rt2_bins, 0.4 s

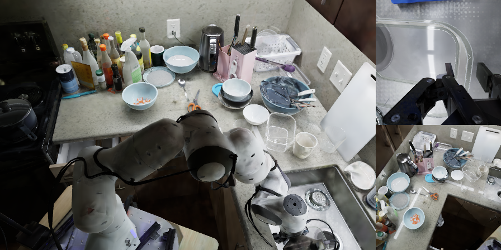R 248 -617 -113, 11 -19 -98, -49 84 -22, 37. Camera -285 -382 1015, 64 24 -73, 35 -94 0

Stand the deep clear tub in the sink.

0 128 128 128 128 128 128 148
